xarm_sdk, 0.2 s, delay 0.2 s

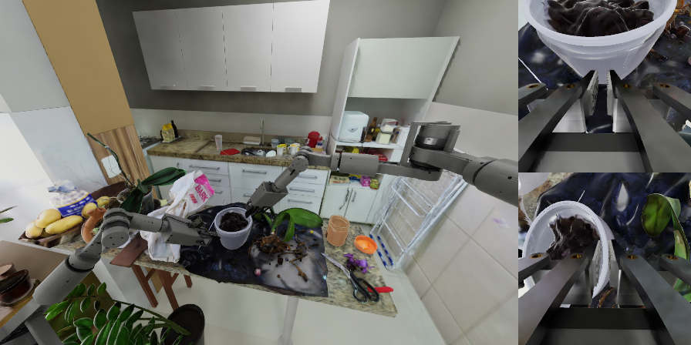R 604 30 112, 29 47 -83, 41 -85 -34, 8. L 525 158 68, 43 -59 -68, -82 -58 -1, 10. Base. Camera 51 -2 594, 88 -1 -47, -1 -100 1
right.set_servo_cartesian([603.8, 29.6, 111.6, -157.7, -26.1, 15.5])
right.set_gripper_position(89)
left.set_servo_cartesian([525.2, 157.6, 68.0, -179.0, -46.8, -55.4])
left.set_gripper_position(106)
base.move(0.0, 0.0, 0.0)

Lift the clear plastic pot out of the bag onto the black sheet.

right.set_servo_cartesian([603.9, 29.6, 112.4, -157.7, -26.1, 15.5])
right.set_gripper_position(0)
left.set_servo_cartesian([530.0, 152.4, 68.1, -179.0, -46.8, -55.3])
left.set_gripper_position(131)
